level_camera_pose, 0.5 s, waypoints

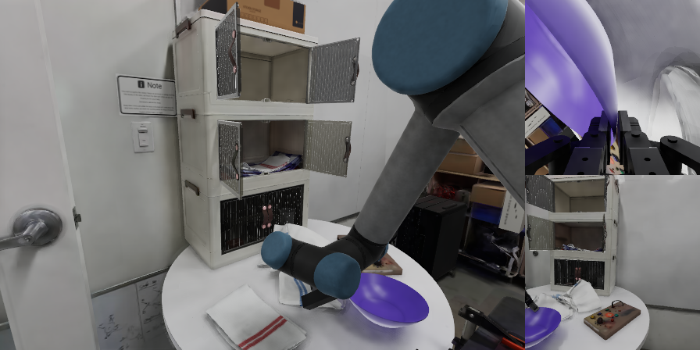R 227 452 604, 68 61 41, -73 63 27, 5. Camera 538, 0 23 97, 100 -1 0
R557613401568561541427563527005

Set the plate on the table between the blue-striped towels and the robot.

R559616398571557542430565531000
